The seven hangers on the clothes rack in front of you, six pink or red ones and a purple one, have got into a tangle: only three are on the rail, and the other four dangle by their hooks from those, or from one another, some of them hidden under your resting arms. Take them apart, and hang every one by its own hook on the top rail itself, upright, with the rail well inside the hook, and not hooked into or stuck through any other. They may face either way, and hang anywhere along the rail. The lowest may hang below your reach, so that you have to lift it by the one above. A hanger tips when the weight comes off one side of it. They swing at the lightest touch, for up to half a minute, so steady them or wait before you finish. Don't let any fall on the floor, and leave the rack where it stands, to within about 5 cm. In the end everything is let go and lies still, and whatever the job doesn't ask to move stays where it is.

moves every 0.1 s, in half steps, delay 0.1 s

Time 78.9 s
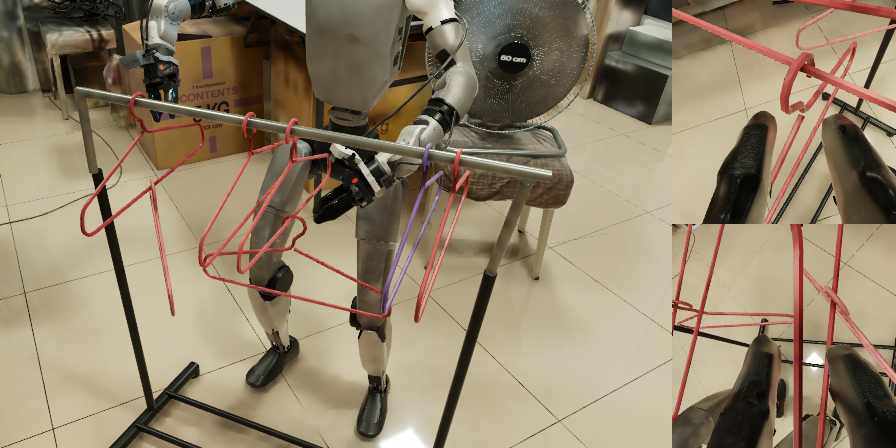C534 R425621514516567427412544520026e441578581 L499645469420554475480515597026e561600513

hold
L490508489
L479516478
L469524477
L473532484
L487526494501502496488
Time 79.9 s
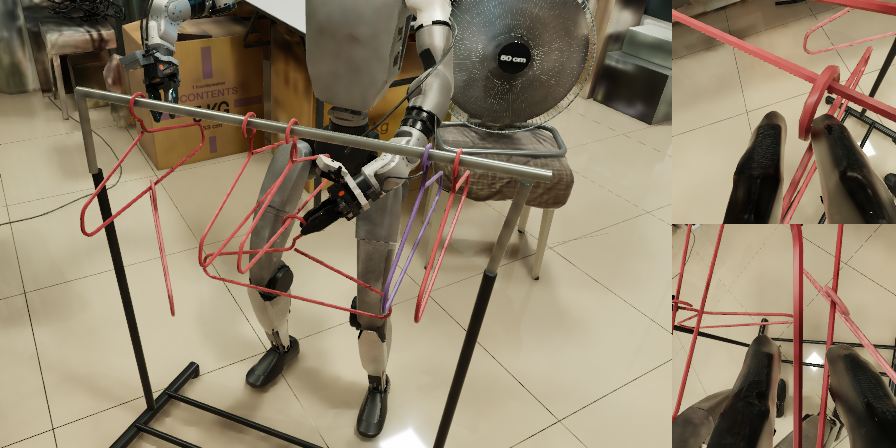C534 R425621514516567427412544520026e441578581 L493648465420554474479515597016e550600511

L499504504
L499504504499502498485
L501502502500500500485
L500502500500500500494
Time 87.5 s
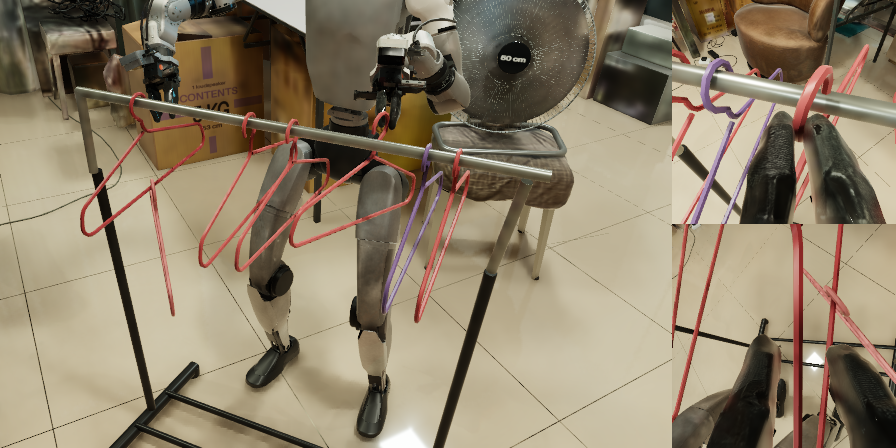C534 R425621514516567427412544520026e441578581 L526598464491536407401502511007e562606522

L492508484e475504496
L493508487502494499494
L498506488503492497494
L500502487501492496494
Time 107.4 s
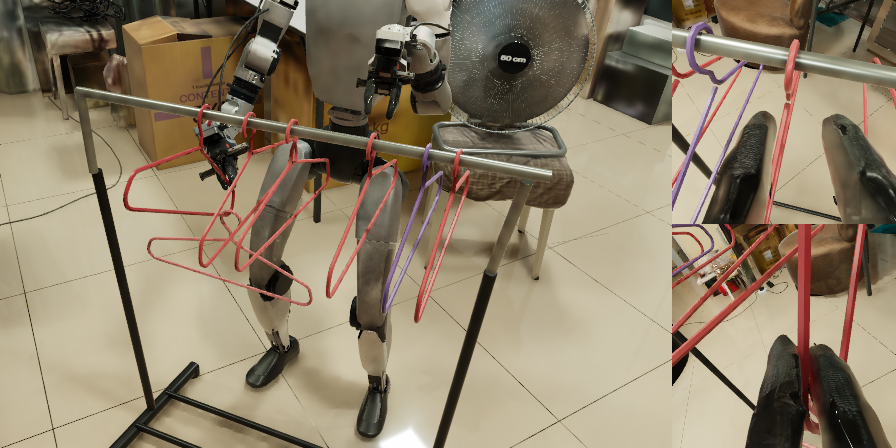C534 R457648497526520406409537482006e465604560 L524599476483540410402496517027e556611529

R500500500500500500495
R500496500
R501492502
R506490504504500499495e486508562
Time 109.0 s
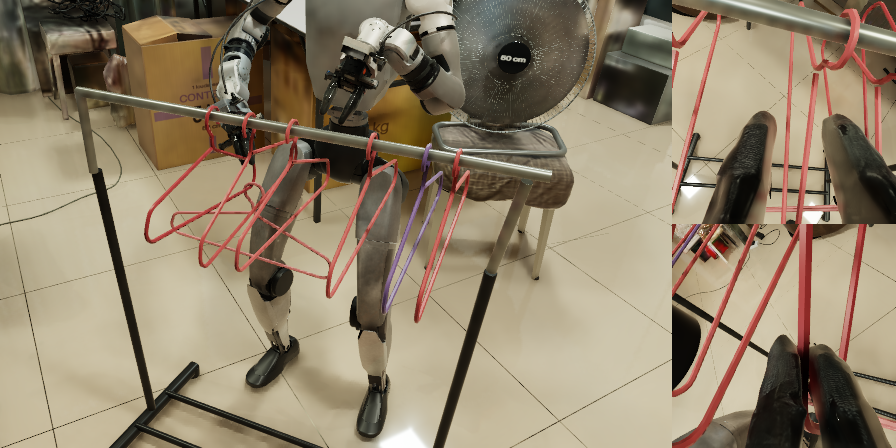C534 R466640508528547416413549498006e456598587 L503605484458557430409475534027e558605519

R522468520521502488495 L442512522522518514500
R517466519521504488495 L435514525522520515500
R513472519518502491495 L442510522519518512500
R514474516516502490495 L443510524521518512500
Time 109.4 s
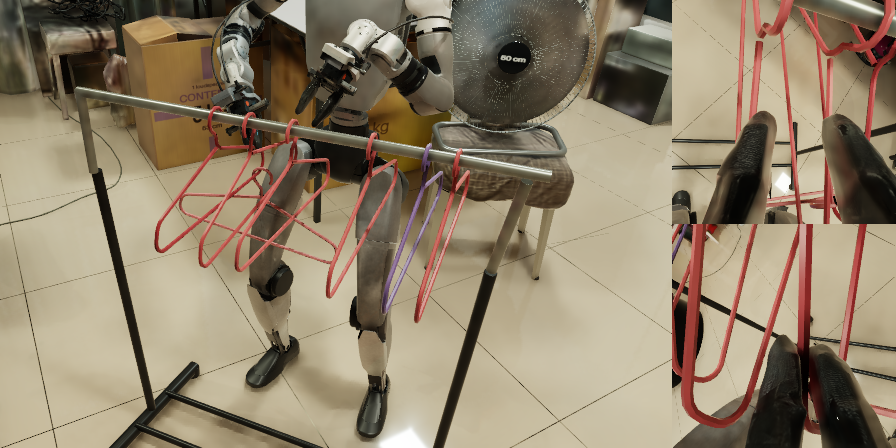C534 R470634512530557424416553507006e453594590 L491608490445563445417462540027e552606518

R511474513514502493495 L433510528522520515500
R508478510511502494495 L441508525520518514500
R505482509509502495495 L442512522519516512500e477496495
R504484505507502495495 L440512521519516512500
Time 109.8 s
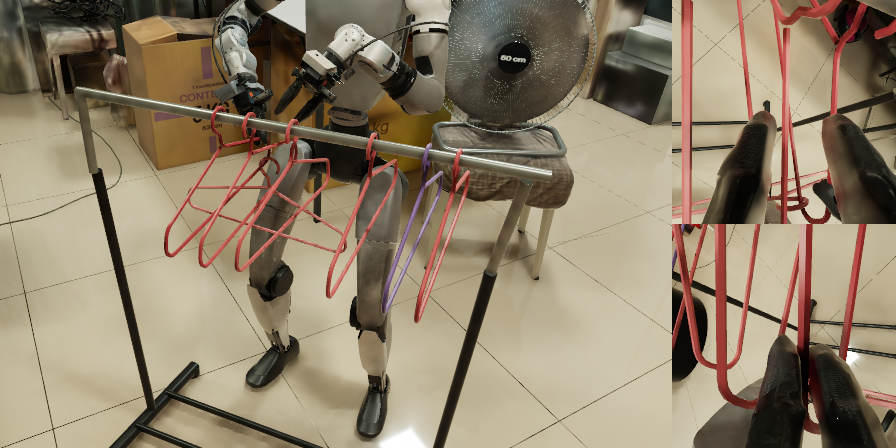C534 R472632514531562428418555512006e451592590 L482611494436565459423452543027e548606518

R499488504 L451508517514512510500
R499494503 L459514510506506506500
R498498501 L463516504
L464518500
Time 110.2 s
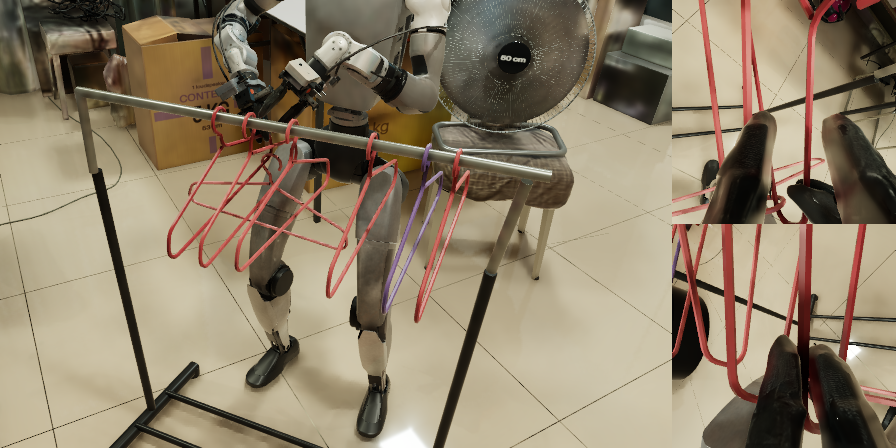C534 R472631514531563429418556513006e451592590 L475615497432566468428446543027e545606518

R498500501 L470514498
L478504497e481504511
L480502498e482504510
R496500501 L484500497
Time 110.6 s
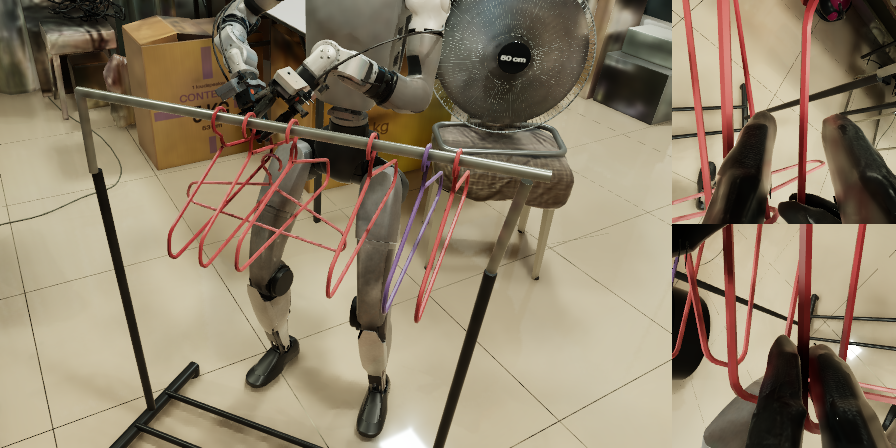C534 R472631514532563429418556513006e451592590 L470618498431565468428446544027e542607520

L485504495
L483504500
L481502500
L483502500
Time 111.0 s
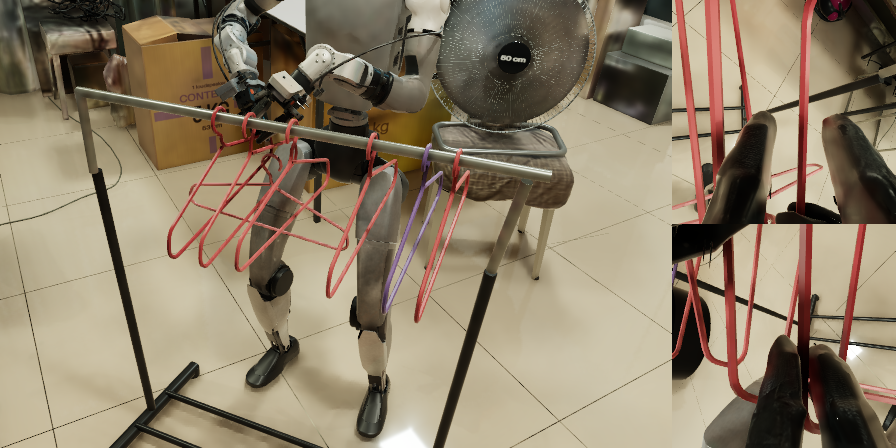C534 R472631514532563429419556514006e451592590 L468621497432566467427446543027e540607521

L485498499
L489492498
L491490499
L491486499
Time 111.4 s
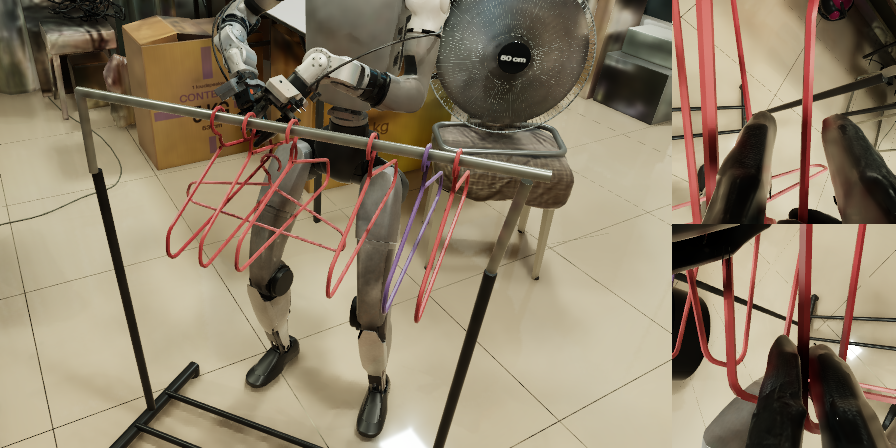C534 R472631515531563429419556514006e451592590 L467622497432566467427447543027e540607522

L493486498
L495490498
L497494499
L497494499
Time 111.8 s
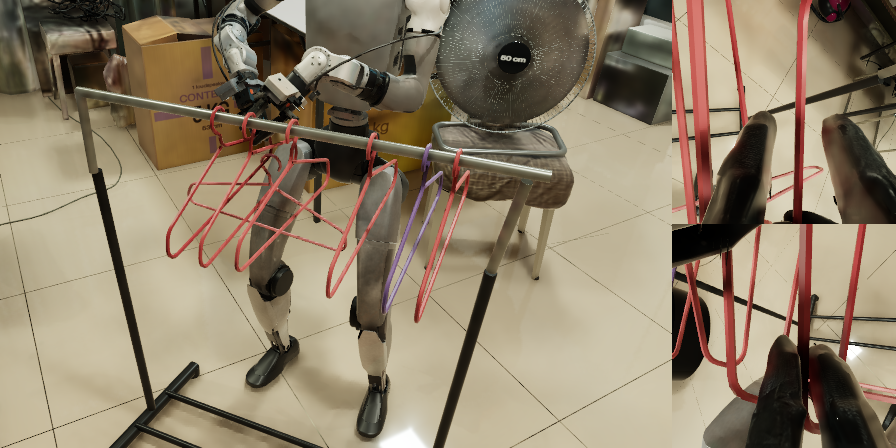C534 R472631515531563429419556514006e451592590 L467621497431565467428446544027e539607521

L499496498
hold
hold
hold
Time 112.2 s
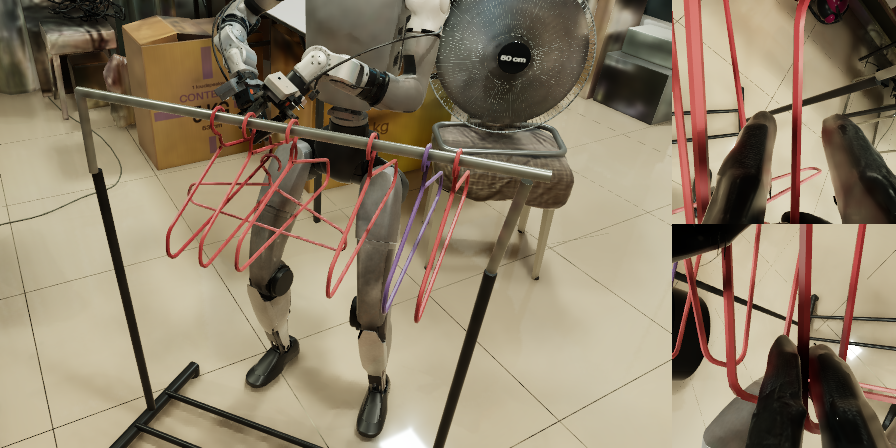C534 R472631515531563429419556514006e451592590 L466621497431564467428446544027e539607521

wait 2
L492508496499500498494
L487514492499500498494
L484520491
L488516496
L489514498
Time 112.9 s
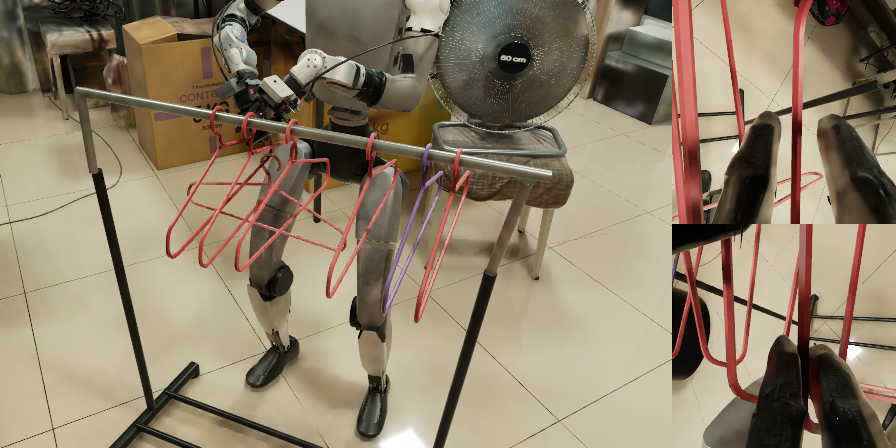C534 R472631515531563429419556514006e451592590 L464622496431564466428446544022e538606521

L490512497501500496500
L488514496
L488514496
L490514497
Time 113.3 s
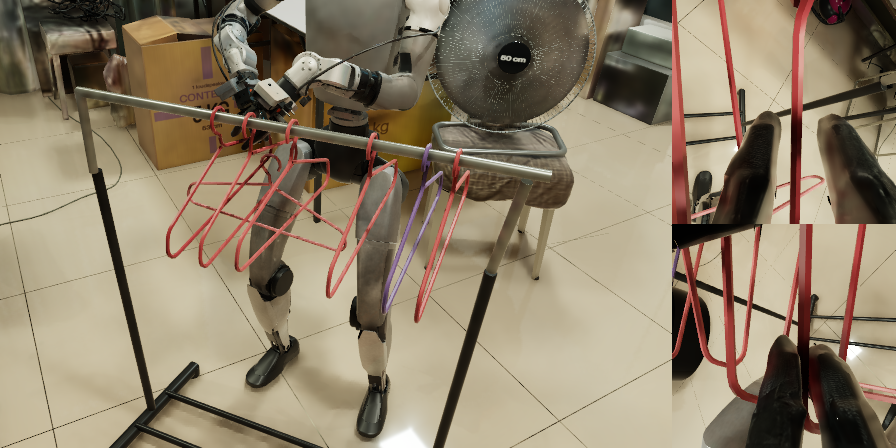C534 R472631515531563429418556514006e451592590 L462624495432565466427447544022e536606520

L496510499501502497494
L496506501499502498494
L499504503
L499504503
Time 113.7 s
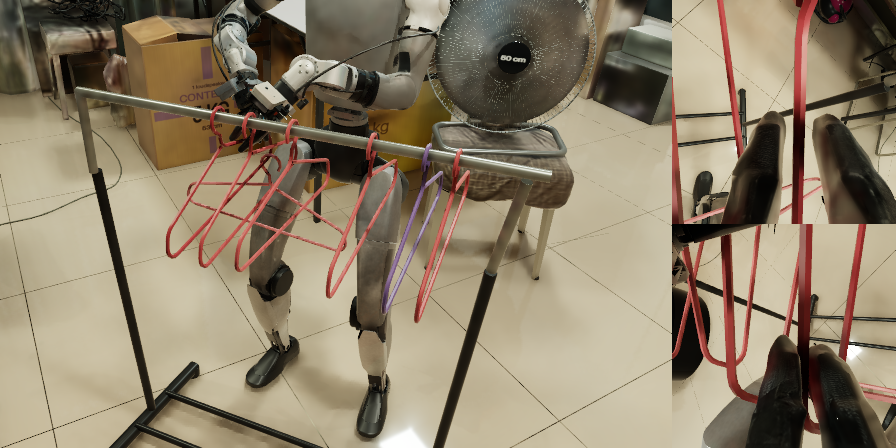C534 R472631515531563429418556514006e451592590 L462625494432566466427447544016e535605520

L499504503
L501504502
L501502502499500498484
L501502502502500499484
L500500500502500499495
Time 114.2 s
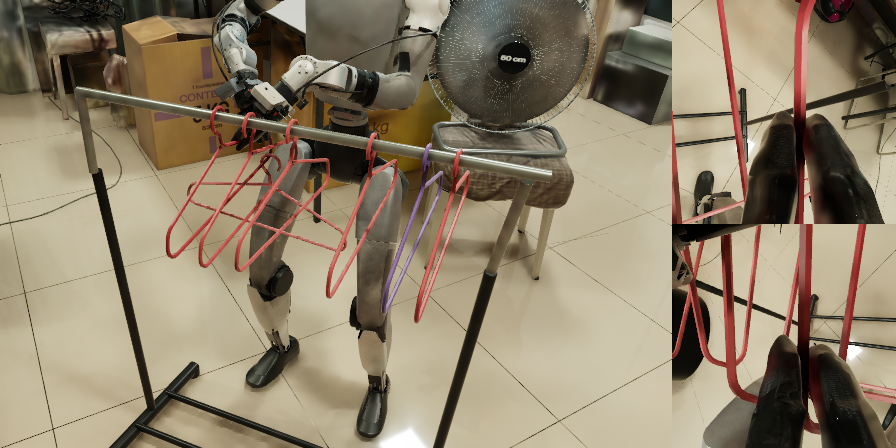C534 R472631515531563429418556514006e451592590 L462625495432566467427448544006e535605520

L500502500502500499495
L500502500500500500495
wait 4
R500500500500500500514
R500500500500500500508
R500500500500500500505
hold
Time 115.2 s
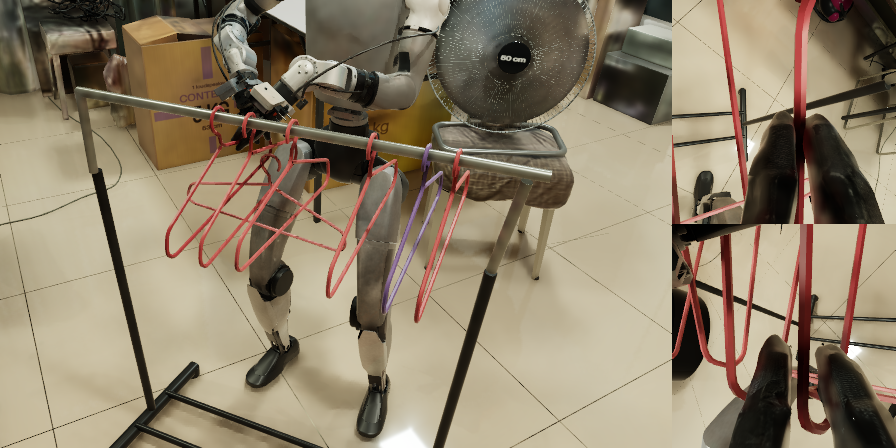C534 R472631515531563429418556514014e451592591 L461625495432566467427447544006e535605520

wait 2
R496488518496504501500
R491476535490506501500
R482464534479506505500
R476458521472504510500
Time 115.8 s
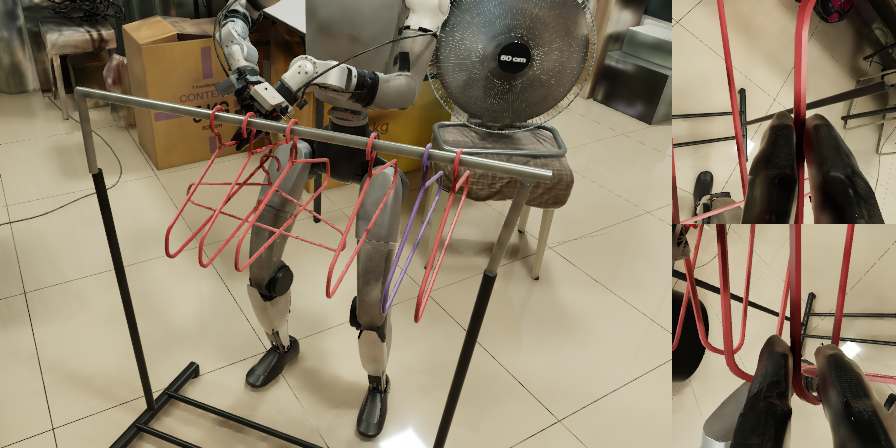C534 R471629521529561426419556515014e453589596 L461625495432566467427447544006e535605520

R467466508466496518513
R460474499464490525513
R460490495469484532507
R464504500474480535500
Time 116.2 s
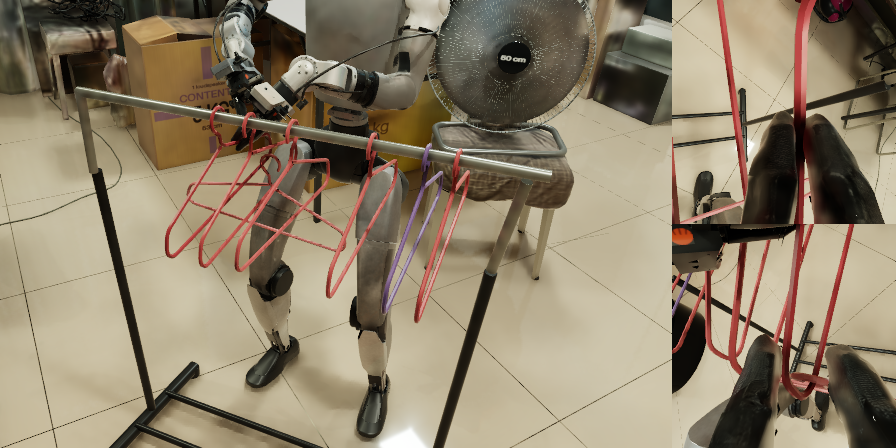C534 R465625522526550417412548501026e454586602 L461625495432566467427447544006e535605520

R475516502480476534500
R482524504484472533500
R493526505488470532500
R496528506490468531500
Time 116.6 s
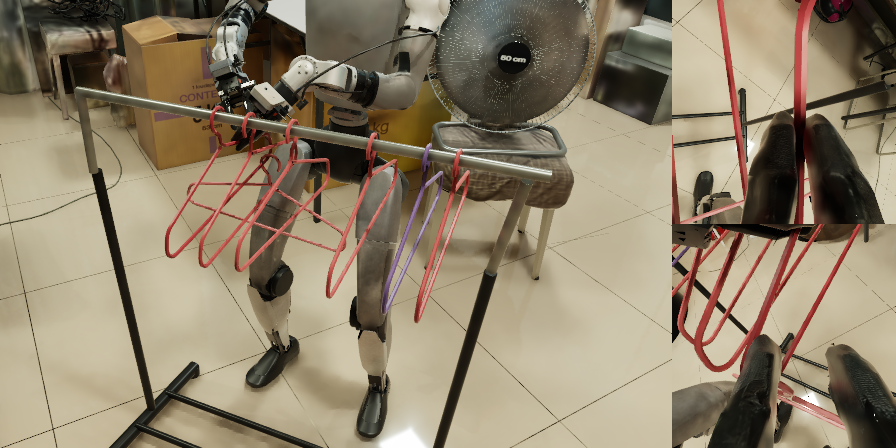C534 R461628522529546416406528482026e454587601 L461625495432566467427447544006e535605520

R502528506491466529500
R505530507493464528500
R508530510494462525500
R508532512494462525500
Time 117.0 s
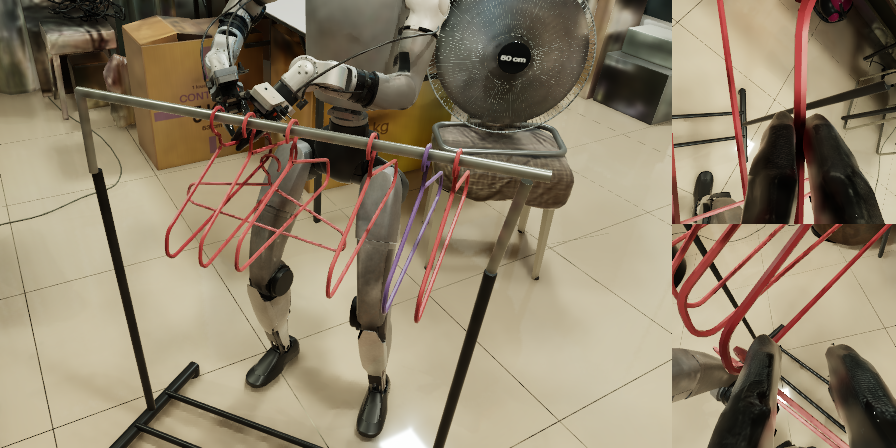C534 R461632523539548421408511462026e453588598 L461625495432566467427447544006e535605520

R510530511495460523500
R513530512495460523500
R513528512497462520500
R515528512497466516500
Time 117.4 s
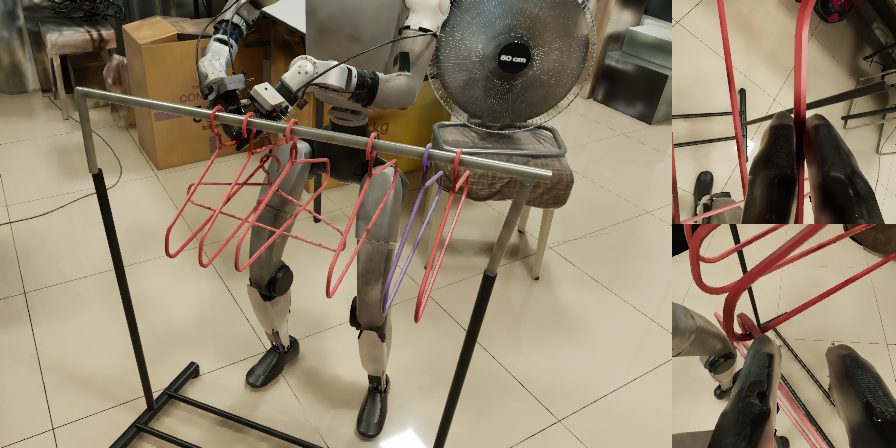C534 R463637524549552430419498441026e452590594 L461625495432566467427447544006e535605520

R512522511498472511500
R512518509497476510500
R510516509497476510500
R511516507497476510500
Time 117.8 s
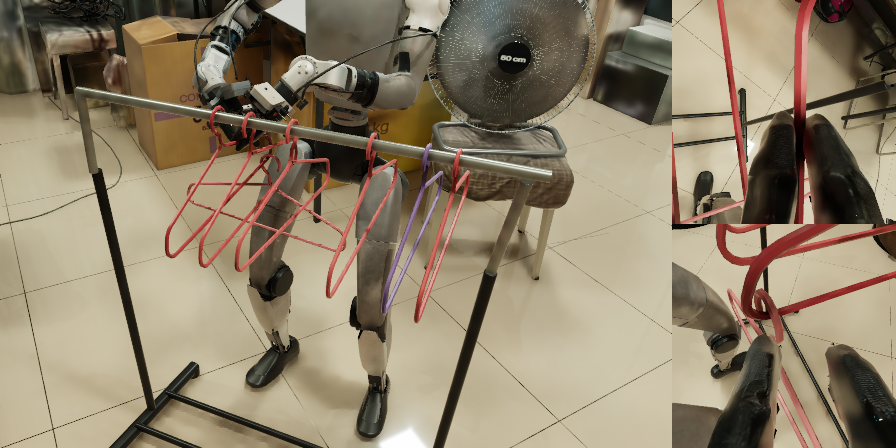C534 R464640526555554437429492431026e451592592 L461625495432566467427447544006e535605520

R511516507499480509500
R509514507500482506500
R508508504499488504500
R504504501500494500500
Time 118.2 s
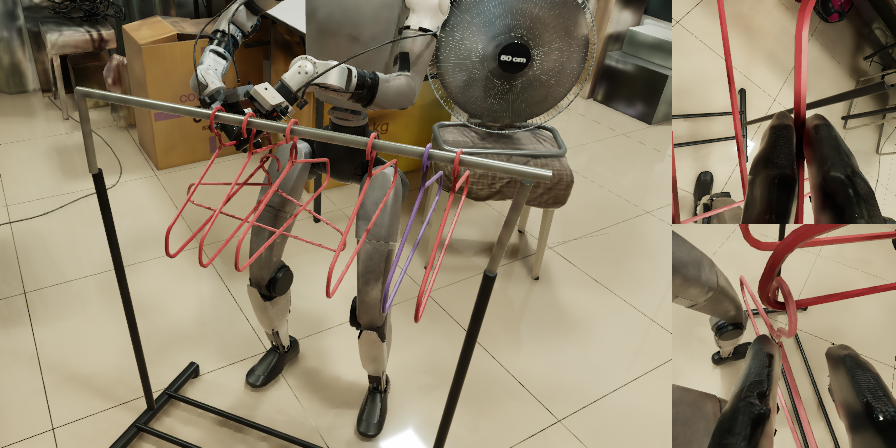C534 R465642526559557443438488423026e451593589 L461625495432566467427447544006e535605520

hold
hold
hold
hold
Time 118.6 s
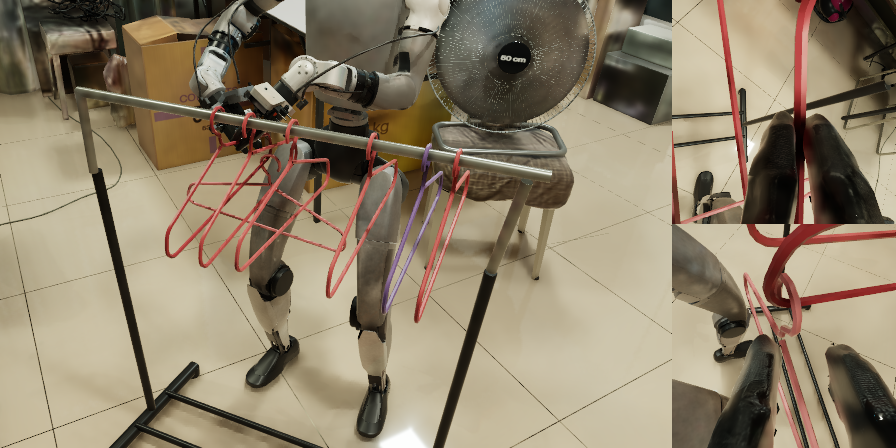C534 R465643527560557444439488422026e451593588 L461625495432566467427447544006e535605520

hold
hold
hold
R511508490
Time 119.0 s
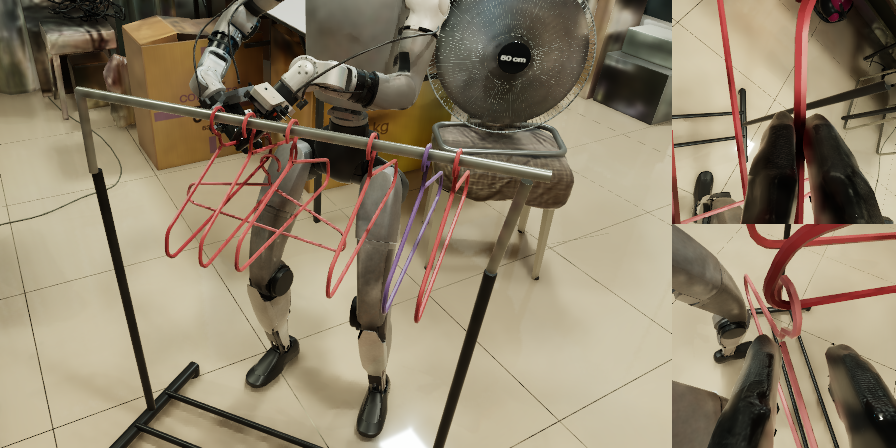C534 R466643527561557444439488422026e451593588 L461625495432566467427448544006e535605520

R521516482
R528526477501500502500
R525530481
R515522488502500506489
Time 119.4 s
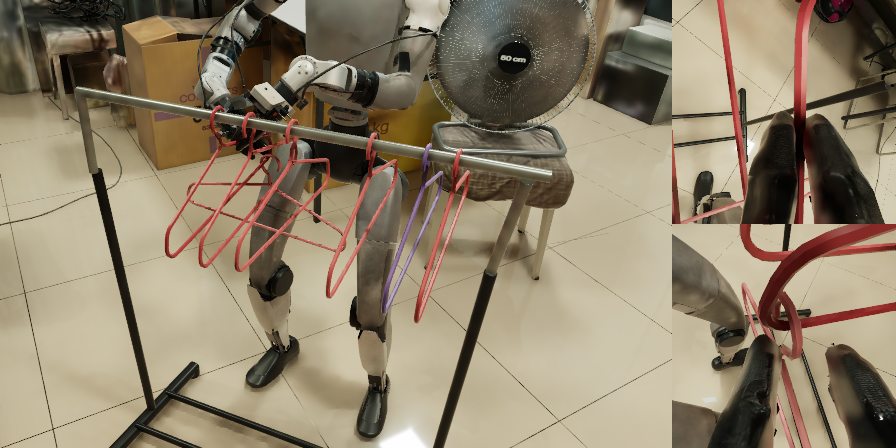C534 R470645522561555443439488422026e453595586 L461625495432566467427448544006e535605520

R506512498502500506489
R499506503501500504493
R499504503
R499506504
